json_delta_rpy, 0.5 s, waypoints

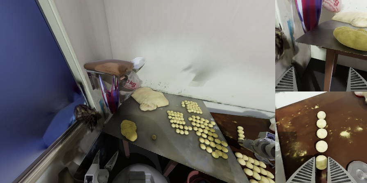R 316 -748 22, 46 -47 -75, -72 -69 0, 25. L 274 228 -1, 91 -2 -42, -1 -100 1, 119. Base. Camera 52 26 647, 84 0 -54, 0 -100 0

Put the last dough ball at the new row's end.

{"right": {"position": {"x": 1.2, "y": -0.9, "z": -2.7}, "rotation": {"roll": 0.0, "pitch": -0.1, "yaw": -0.1}, "grip": 0.38}, "left": {"position": {"x": 0.1, "y": -0.1, "z": -0.2}, "rotation": {"roll": 0.1, "pitch": -0.1, "yaw": 0.0}}, "base": {"forward": -0.3, "left": -0.1, "turn_left": 0.0}}
